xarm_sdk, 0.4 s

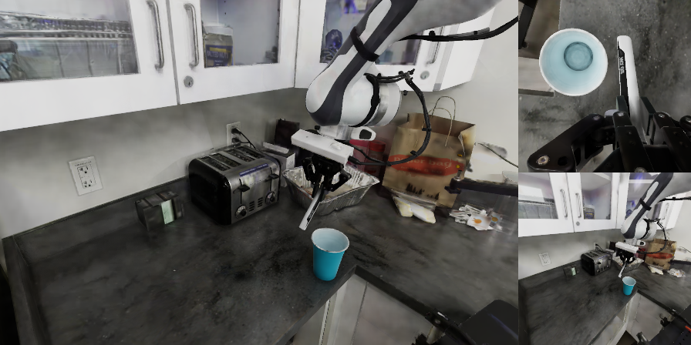R 558 -105 214, 5 10 -99, 92 38 8, 19. Camera 72 333 591, 79 -42 -44, -46 -89 2
arm.set_servo_cartesian([557.8, -105.5, 214.4, 175.1, -4.4, 113.0])
arm.set_gripper_position(183)

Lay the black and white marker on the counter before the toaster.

arm.set_servo_cartesian([610.3, -97.3, 151.0, 174.7, -24.3, 103.5])
arm.set_gripper_position(1)
